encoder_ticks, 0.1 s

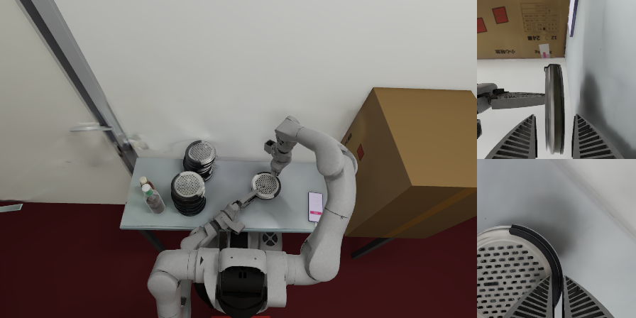R joints 44 -17 -147 -84 119 -59 17, 511 -170 91, 0 0 -100, 70 -71 0, 11. L joints 119 0 1 -121 96 -46 5, 409 -66 62, 69 -72 -3, -2 3 -100, 47. Camera -152 25 1295, 53 0 -85, 4 -100 3
2548,1855,377,1089,3398,1378,2241,11,3406,2043,2056,677,3136,1526,2102,47

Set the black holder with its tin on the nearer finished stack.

2548,1855,377,1089,3398,1378,2241,0,3407,2040,2060,675,3138,1530,2100,46
